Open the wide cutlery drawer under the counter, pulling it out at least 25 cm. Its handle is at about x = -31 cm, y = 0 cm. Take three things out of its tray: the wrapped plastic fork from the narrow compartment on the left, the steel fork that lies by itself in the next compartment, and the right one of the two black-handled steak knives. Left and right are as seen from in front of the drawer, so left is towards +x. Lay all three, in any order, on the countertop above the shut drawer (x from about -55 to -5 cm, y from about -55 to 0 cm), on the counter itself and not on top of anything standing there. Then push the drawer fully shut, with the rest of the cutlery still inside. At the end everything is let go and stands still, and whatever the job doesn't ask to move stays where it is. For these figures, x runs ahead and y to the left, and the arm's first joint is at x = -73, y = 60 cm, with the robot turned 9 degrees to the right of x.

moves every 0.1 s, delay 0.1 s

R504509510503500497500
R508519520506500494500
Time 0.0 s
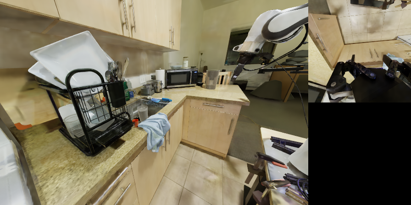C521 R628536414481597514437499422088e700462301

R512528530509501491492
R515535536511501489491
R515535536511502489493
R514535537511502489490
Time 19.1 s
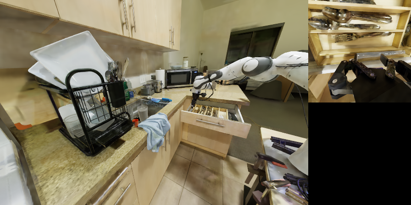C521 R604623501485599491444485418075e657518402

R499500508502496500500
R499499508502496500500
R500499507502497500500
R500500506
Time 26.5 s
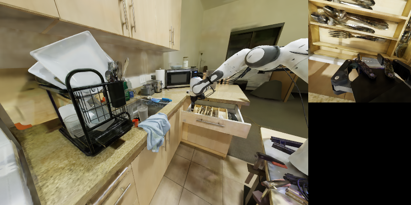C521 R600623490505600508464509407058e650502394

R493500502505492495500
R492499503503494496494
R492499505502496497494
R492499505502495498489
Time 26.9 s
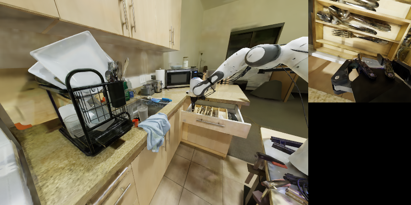C521 R600623490508599512468513406052e649501393

R491501504501494498493
R491501504501492498460
R490501503500490498460
R490501504499485498460
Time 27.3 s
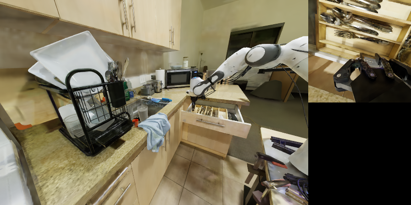C521 R602622492509599513469515406034e649500393

R488502503497480499466
R485503503495475499475
R484503503494472499478
R484504504494470498480
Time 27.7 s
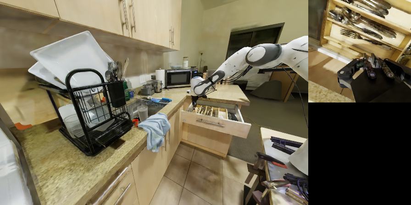C521 R604621493508599513487514402018e650500394

R483505505495469498483
R483507506495469497485
R484509506495469497486
R485510506495469497487
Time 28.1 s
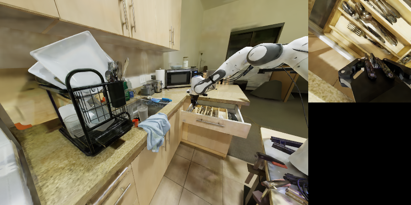C521 R604619494507599512514511402010e652500394

R486510508495469497490
R486510506495463497491
R486510505494457496492
R486509504494453495492
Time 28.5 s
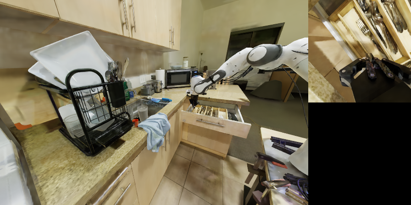C521 R604620495507599512545508411008e654502395

R486509503494451495493
R486510503495464497494
R486510503496477498494
R487511503496488499495
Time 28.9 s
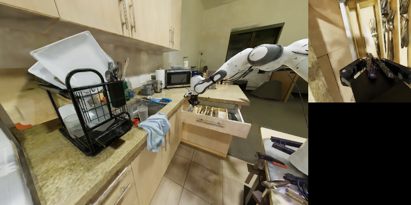C521 R603619495507599512574503433006e655502396

R488511502497492499495
R489512502497494499495
R489512501497495499495
R490512501497495500495
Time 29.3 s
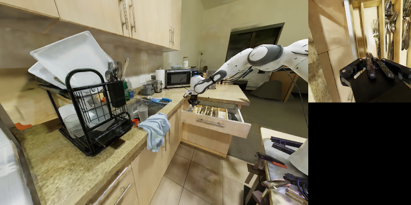C521 R603619496507599513576503435006e655503396

R490512501497496500495
R490512501497496500495
R489512501497496500495
R489511501497496500495
R489511501497496500495
R489511501497496500495
R495503509496496500495
R500495517495496501495
R504477519492497504495
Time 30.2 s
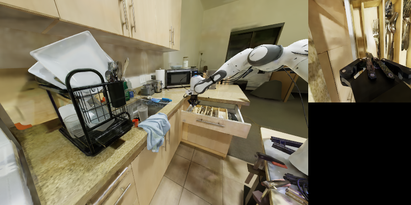C521 R603619495507599512577502436006e656503396

R507461522489498507495
R518450524488505509495
R527445526489510510495
R536452525491516509495
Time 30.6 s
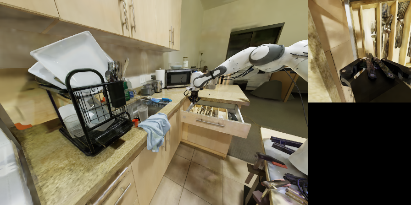C521 R606607497501600500574499433006e659502397

R541459523494520508495
R543465521495522507495
R543468519496524506495
R543469518496525505495
